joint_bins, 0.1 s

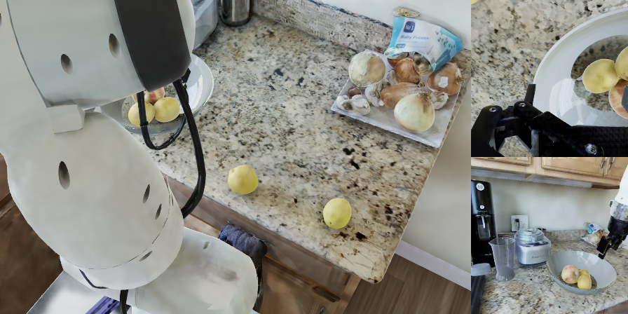R joints 8 -12 33 -144 -16 140 41, 386 280 170, 25 -14 -96, -18 96 -19, 88. Camera -168 -206 846, 54 31 -78, 49 -87 0

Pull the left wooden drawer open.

129 129 135 128 120 127 134 255
